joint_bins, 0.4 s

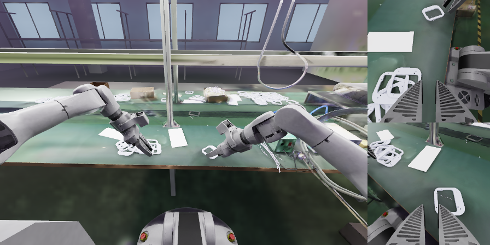R joints -56 -48 -28 -117 69 -73 -12, 318 -111 47, 49 37 -79, 61 -79 0, 32. L joints 27 55 59 -88 -14 36 -70, 327 193 53, 13 -44 -89, -98 -22 -3, 31. Base. Camera -239 26 551, 86 0 -50, 0 -100 1

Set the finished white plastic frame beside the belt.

128 128 128 128 128 128 128 71 128 128 128 128 128 128 128 67 144 128 128
